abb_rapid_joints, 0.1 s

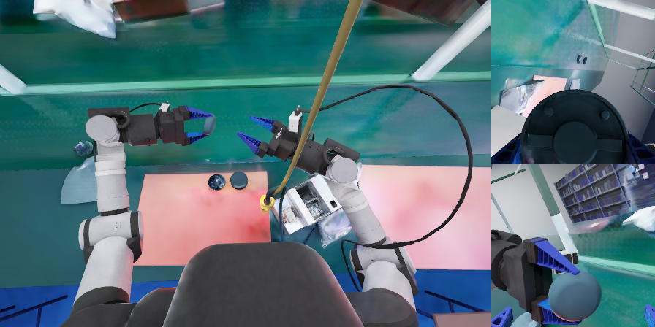R joints -26 -36 11 -103 -114 37 -133, 482 -33 311, 51 85 13, 81 -42 -41, 92. L joints -50 29 12 -66 89 87 52, 519 88 265, 29 -91 -30, 34 -19 92, 69. Camera 146 -15 855, 37 -2 -93, -4 -100 0
T_ROB_R: MoveAbsJ [-26.0,-35.8,11.2,-102.6,-114.0,36.7,-133.0], vmax, fine, tool0;
T_ROB_R: g_MoveTo 92.5;
T_ROB_L: MoveAbsJ [-49.8,28.7,12.2,-65.7,89.4,86.6,51.8], vmax, fine, tool0;
T_ROB_L: g_MoveTo 68.7;

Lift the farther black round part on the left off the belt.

T_ROB_R: g_MoveTo 92.9;
T_ROB_L: MoveAbsJ [-48.2,22.4,14.7,-68.8,93.2,83.1,43.0], vmax, fine, tool0;
T_ROB_L: g_MoveTo 27.5;
